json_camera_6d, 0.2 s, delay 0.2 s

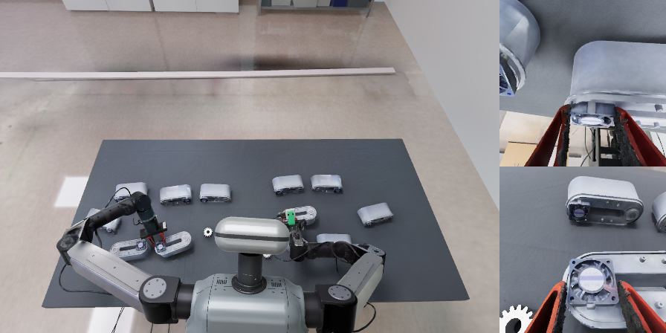R 179 237 1314, -4 -41 91, 99 -15 -2, 38. L -389 329 1228, 16 84 52, 93 -30 19, 38. Camera 1303, 2 -57 -82
{"right": {"position": [0.179, 0.237, 1.314], "rotation": [-0.146, -0.901, -0.409, 0.988, -0.150, -0.022], "gripper": 0.038}, "left": {"position": [-0.389, 0.329, 1.228], "rotation": [-0.318, -0.455, 0.832, 0.935, -0.297, 0.195], "gripper": 0.038}}

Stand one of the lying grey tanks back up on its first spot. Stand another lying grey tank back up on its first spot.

{"right": {"position": [0.183, 0.242, 1.316], "rotation": [-0.051, -0.904, -0.425, 0.998, -0.057, 0.002], "gripper": 0.000}, "left": {"position": [-0.388, 0.333, 1.232], "rotation": [-0.321, -0.418, 0.850, 0.934, -0.289, 0.211], "gripper": 0.000}}
